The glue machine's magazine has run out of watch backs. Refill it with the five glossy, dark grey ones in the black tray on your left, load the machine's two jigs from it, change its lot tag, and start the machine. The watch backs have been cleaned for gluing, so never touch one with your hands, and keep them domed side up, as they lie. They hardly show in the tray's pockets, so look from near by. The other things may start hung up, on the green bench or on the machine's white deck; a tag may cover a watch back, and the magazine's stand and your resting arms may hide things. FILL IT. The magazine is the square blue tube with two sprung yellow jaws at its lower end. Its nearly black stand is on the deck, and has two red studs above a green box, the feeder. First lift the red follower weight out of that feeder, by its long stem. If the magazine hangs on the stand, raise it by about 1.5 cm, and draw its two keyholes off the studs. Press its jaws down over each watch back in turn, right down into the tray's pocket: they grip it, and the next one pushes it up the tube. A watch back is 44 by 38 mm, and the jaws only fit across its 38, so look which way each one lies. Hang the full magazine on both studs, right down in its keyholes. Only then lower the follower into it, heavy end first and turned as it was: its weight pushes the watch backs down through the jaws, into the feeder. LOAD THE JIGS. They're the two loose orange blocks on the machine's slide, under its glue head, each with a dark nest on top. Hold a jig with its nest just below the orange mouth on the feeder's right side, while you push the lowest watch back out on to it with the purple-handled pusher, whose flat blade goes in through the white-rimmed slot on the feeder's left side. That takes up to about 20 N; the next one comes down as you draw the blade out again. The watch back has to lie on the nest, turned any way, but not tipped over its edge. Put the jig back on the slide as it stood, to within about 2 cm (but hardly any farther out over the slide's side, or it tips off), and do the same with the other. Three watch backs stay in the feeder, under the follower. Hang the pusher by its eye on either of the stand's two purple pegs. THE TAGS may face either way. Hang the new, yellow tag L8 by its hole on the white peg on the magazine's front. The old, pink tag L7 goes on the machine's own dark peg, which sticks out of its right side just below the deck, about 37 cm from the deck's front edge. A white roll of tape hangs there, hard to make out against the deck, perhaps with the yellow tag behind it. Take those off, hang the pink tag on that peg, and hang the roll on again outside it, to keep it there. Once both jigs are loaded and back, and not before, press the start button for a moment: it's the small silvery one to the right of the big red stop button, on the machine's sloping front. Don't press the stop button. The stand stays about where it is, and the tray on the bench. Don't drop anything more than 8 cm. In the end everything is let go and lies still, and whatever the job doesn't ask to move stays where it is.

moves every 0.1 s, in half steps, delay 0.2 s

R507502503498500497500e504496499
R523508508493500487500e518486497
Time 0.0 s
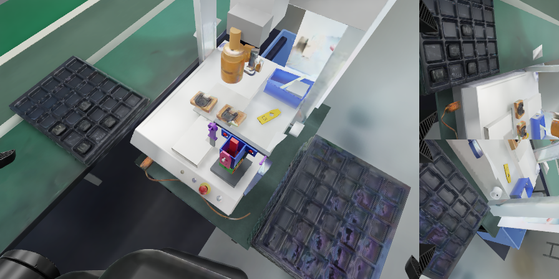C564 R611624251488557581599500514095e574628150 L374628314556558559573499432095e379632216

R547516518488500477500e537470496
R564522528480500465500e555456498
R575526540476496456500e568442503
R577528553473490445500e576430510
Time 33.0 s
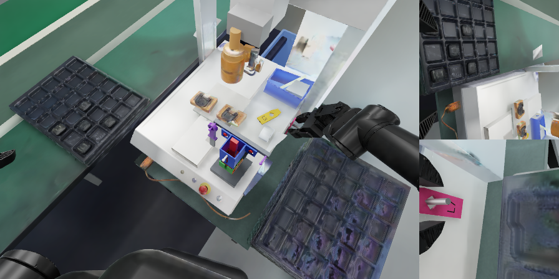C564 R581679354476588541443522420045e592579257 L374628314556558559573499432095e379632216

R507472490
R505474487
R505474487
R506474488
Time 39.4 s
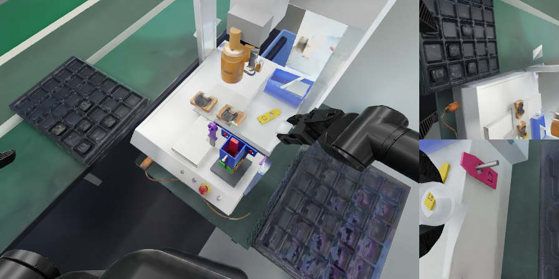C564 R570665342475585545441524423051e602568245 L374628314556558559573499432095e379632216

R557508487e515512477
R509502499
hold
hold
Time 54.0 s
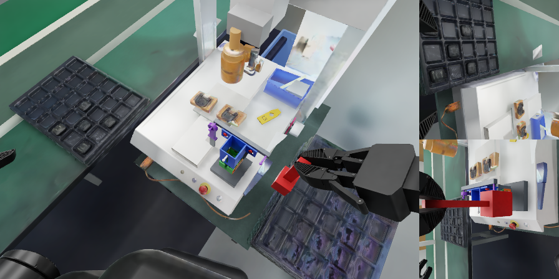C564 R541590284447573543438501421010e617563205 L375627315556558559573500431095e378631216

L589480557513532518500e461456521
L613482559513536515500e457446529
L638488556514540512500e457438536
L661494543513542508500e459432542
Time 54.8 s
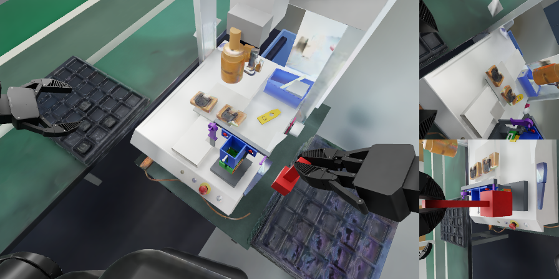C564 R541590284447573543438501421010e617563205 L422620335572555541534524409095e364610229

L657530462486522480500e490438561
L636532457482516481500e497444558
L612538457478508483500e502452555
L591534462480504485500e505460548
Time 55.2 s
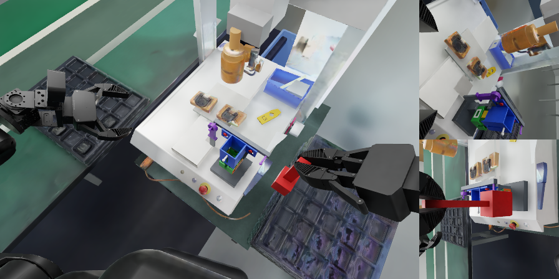C564 R541590284447573543438501421010e617563205 L457623330585546525520515403095e361597240

L568532468480500490500e506470540
L547526476484498494500e507480530
L527516483490500497500e504488517
L511508492e502496506
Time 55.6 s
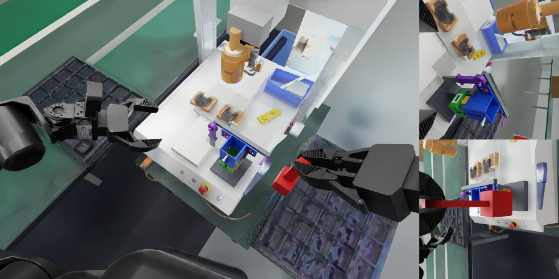C564 R541590284447573543438501421010e617563205 L474629324590540519520500402095e361589249

L503504498
hold
hold
hold
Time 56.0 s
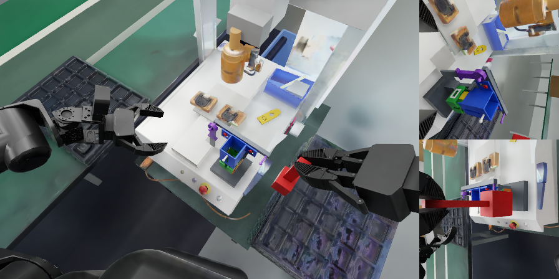C564 R541590284447573543438501421010e617563205 L476630322590540517520497402095e362588251

L504494502e501498502
L517482503502498496500e503490510
L537466503503498493500e506480523
L557452501501498492500e512468538
L572440500503496490500e518460549
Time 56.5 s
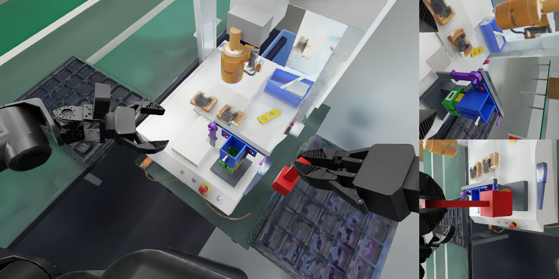C564 R541590284447573543438501421010e617563205 L477629324590539519521497402095e362587252

L583434495502496489500e525452556
L590432492497494490500e534442562
L595438489493490490500e542436566
L596448480491488491500e552434566
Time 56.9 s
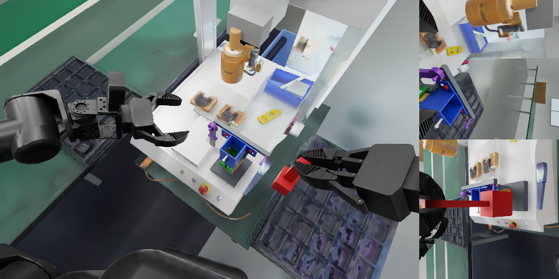C564 R541590284447573543438501421010e617563205 L493615325592531523526495404095e367578263

L592466474488486497500e561432565
L583486472483482504500e570432560
L574504469483480510500e578434557
L562522463482478513500e585436550
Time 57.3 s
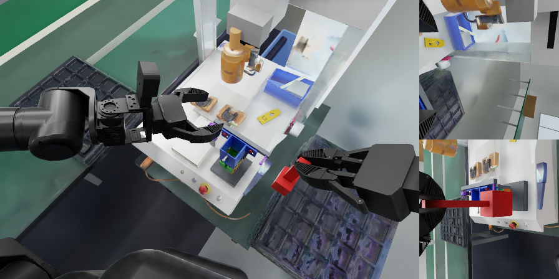C564 R541590284447573543438501421010e617563205 L511607323590530532538486408095e378564276

L545542460482476520500e589440542
L527556459481476526500e589446535
L511562457485476528500e589454528
L495566459488476531500e584460521
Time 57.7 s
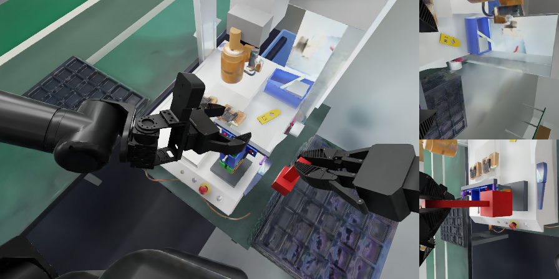C564 R541590284447573543438501421010e617563205 L522613317578545544557480420095e395552286

L483564458490480531500e576468514
L476554463494482529500e566474510
L474544470496486525500e555480505
L479532478498490518500e541486503
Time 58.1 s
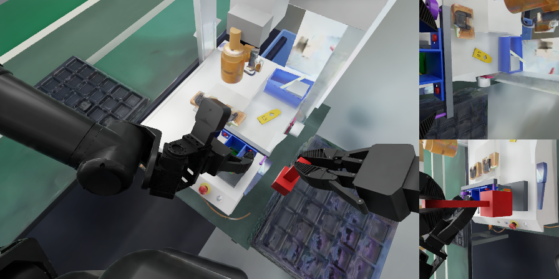C564 R541590284447573543438501421010e617563205 L519626310556564552574488434095e411544290

L486518488500494510500e526492501
L496506491e510498500
L499502496
hold
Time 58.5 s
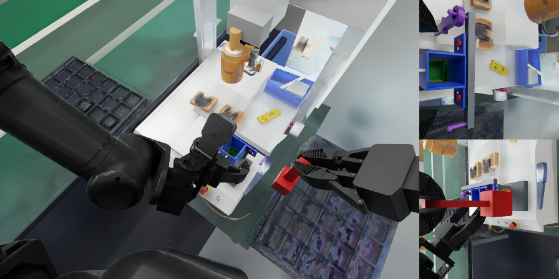C564 R541590284447573543438501421010e617563205 L515632307545571554579496439095e419542291

hold
hold
L503504500502500499482
L503510505503500498482
L502516506502500499475
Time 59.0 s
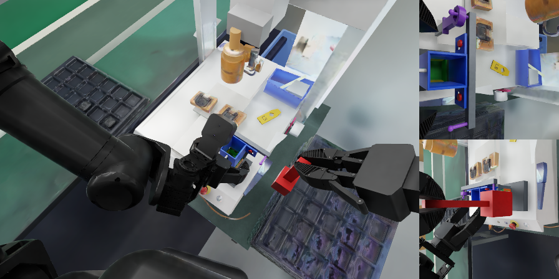C564 R541590284447573543438501421010e617563205 L515632307545571554579496439095e419541291

L503516508500500500483
L507514513502500499491
L508514514
L507516513
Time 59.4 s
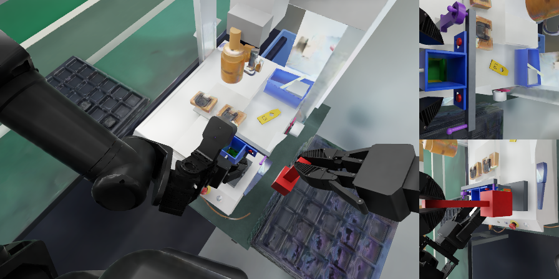C564 R541590284447573543438501421010e617563205 L516634308546569555579496439069e421543293

L509514513
L506510508500500500470
L502504503500500500470
L501502502500500500477
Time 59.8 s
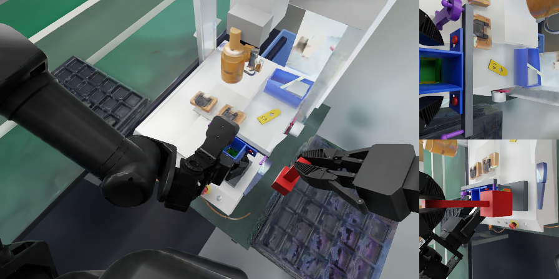C564 R541590284447573543438501421010e617563205 L518637310546569556579496439064e424545294

L501500502500500500488
L501500502500500500488
L501500502500500500488
L501496502
L501490502
L500486503498500501490
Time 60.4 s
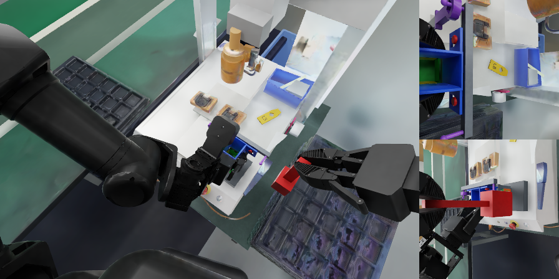C564 R541590284447573543438501421010e617563205 L518637310546569556579496439050e424545294

L502484503
L502482503
L502484503500500500490
L499488498
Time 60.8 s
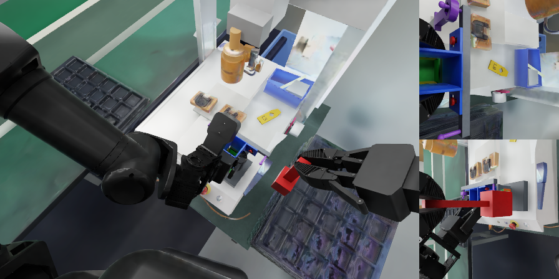C564 R541590284447573543438501421010e617563205 L518636311545570555579496439050e423544293

L497492495
L494496492
L493498490
L495498493
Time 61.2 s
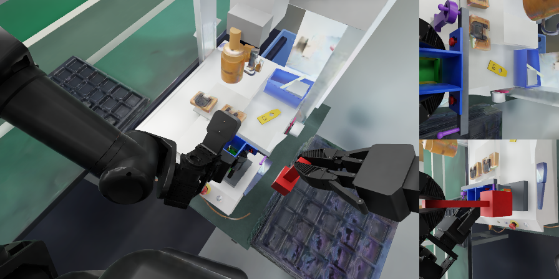C564 R541590284447573543438501421010e617563205 L517634310545570555579496439050e422543292

L497498495
L495498493
L495498493
L490490490
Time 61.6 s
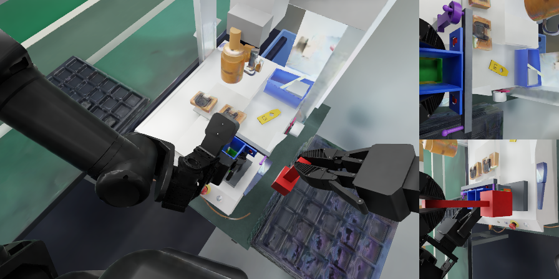C564 R541590284447573543438501421010e617563205 L517634309545570555579496439050e421543292

L485482486
L488484487
L497492492
L499496496
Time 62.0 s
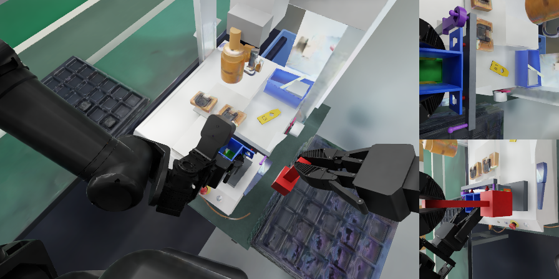C564 R541590284447573543438501421010e617563205 L515632307545570555579496439050e419542291

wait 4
L474506481491490501490e484506499
L427522442475474503490e458518500
L416524427472472503490e454524501
L455514454484488502490e474514499
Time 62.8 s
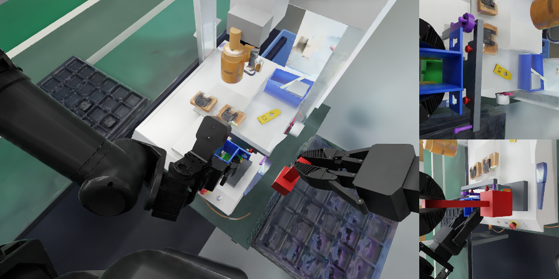C564 R541590284447573543438501421010e617563205 L510633304541573554583494445050e417542291

L492502489
L503500500
hold
hold
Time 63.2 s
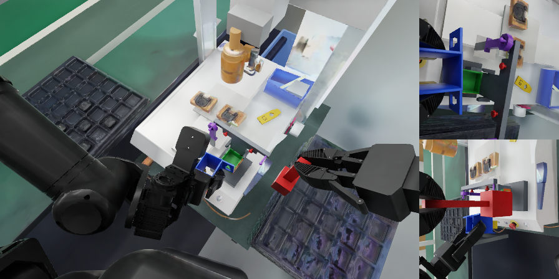C564 R541590284447573543438501421010e617563205 L501635296536579550588490453050e412544291

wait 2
L454520560500472510490e500502500
L326558669500408534490e496504501
L350548637501424529490e496504501
L295542622501412536490e493506500
L277534600501408539490e493504500
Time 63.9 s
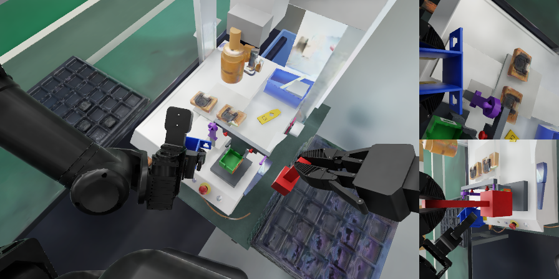C564 R541590284447573543438501421010e617563205 L487640311511582557598500480050e412545291

L363516559502444523490e494504499
L468502510501488504490
hold
hold
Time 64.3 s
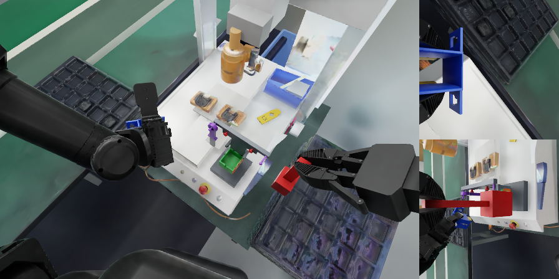C564 R541590284447573543438501421010e617563205 L453646330466579552593520530050e410546291

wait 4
L481504521503490498490e491508501
L428512568513462491490e470528502
L354524612524430485490e445552502
L290534615529414489490e432566497
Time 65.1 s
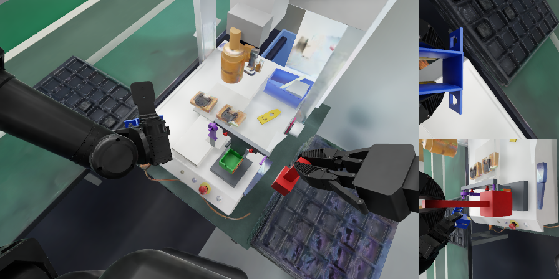C564 R541590284447573543438501421010e617563205 L449647333464578551591518537050e408548291

L275534584528420497490e438562493
L333524541518446502490e458542493
L426512513507476503490e482518496
L485502503
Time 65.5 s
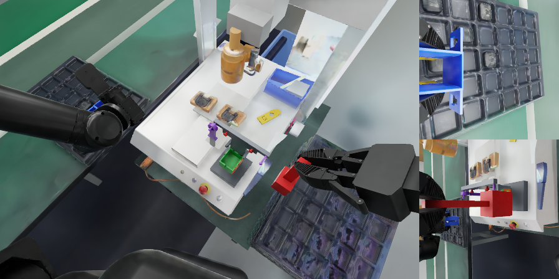C564 R541590284447573543438501421010e617563205 L415651352446573543563502577050e397558290

hold
hold
hold
L501504502
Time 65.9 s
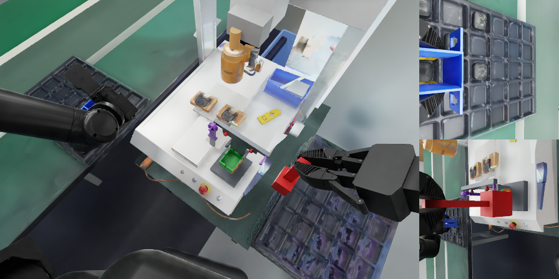C564 R541590284447573543438501421010e617563205 L406653353441571539555500583050e395560290

L503508500
L504512499
L506512501502502499490
L503512500
L500514500
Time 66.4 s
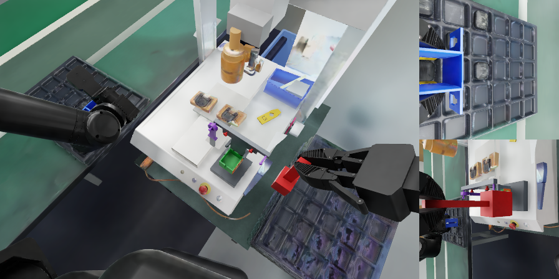C564 R541590284447573543438501421010e617563205 L407654353441571539555500583050e396561291

L500516500
L500516500
L500514500
L500514500
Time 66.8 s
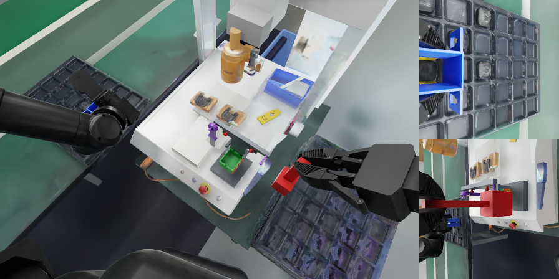C564 R541590284447573543438501421010e617563205 L407657353441571540556499583050e396563292

L500510500
L498512494496500501490
L499514491
L499512491
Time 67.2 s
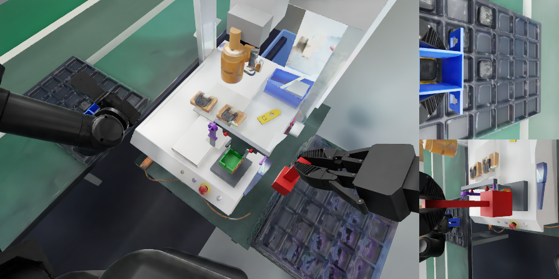C564 R541590284447573543438501421010e617563205 L407658354441570540555499583050e397564292

L496514488
L497516485494502502490
L497514485494502502490
L498512487e493510497
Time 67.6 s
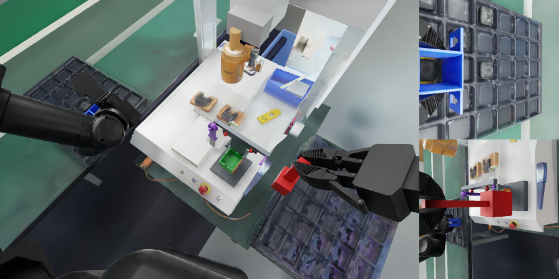C564 R541590284447573543438501421010e617563205 L407659353441571540555499583050e397565292

L497514485494500502490e492510499
L496516483493498500490
L494518482493500500490
L494520482493500500490
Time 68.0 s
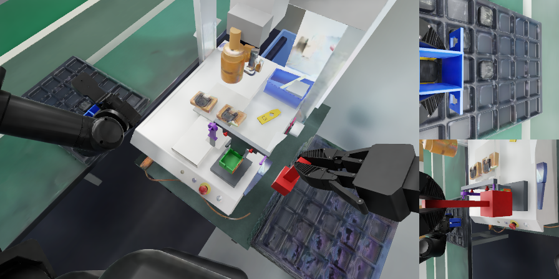C564 R541590284447573543438501421010e617563205 L407659353441570540556500583050e396565292

L494518482493500500490
L494518482493500500490
L498512487
L500506493496500501490
L499506491
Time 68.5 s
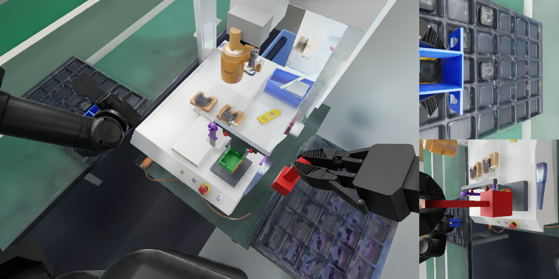C564 R541590284447573543438501421010e617563205 L407660353441571540556500583050e396566292

L499508491
L499508491
L499508491
L499508491
L499508491
L499508491
L499508491
L499508491
L497508492
L497508492
L499508491
L499508491
L500502497500500500490
L502496503
L502484503
L502474503
L501466504
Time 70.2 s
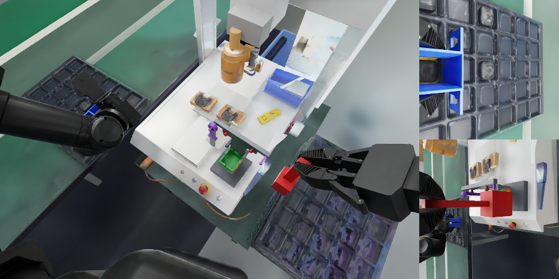C564 R541590284447573543438501421010e617563205 L407659353441571539556500583050e396565292

L500466503
L501466504
L502478506
L499490506
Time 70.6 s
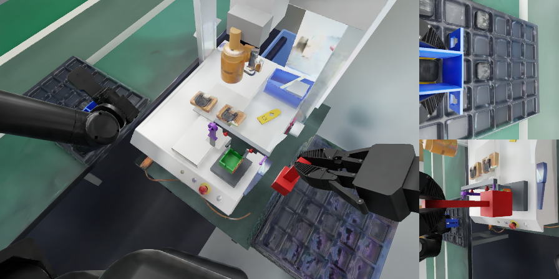C564 R541590284447573543438501421010e617563205 L407654353441571538556501583050e395562290

L500496503
L500496503
L501496504
L501496504
L500496503
L500496503
hold
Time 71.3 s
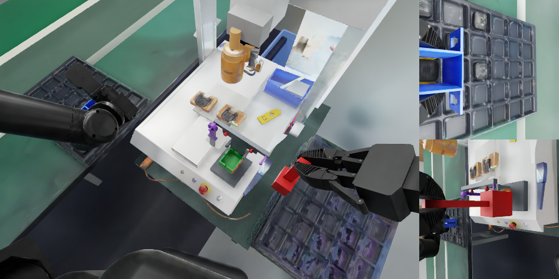C564 R541590284447573543438501421010e617563205 L407652353441571539556501583050e394561290

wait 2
L486498500503500500490e494496495
L450496499e478486479
L411496490501498502490e459478463
L394500480e452476453
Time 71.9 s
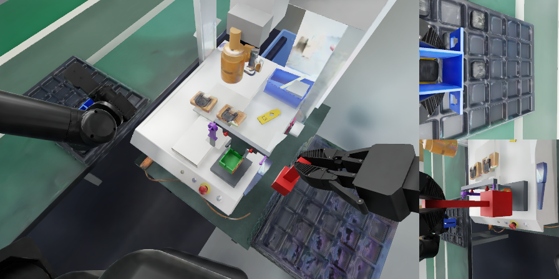C564 R541590284447573543438501421010e617563205 L405652353442570540556499583050e393560288

L407506473497496500490e456482455
L439506477e470490468
L476502490e488496487
L496500498
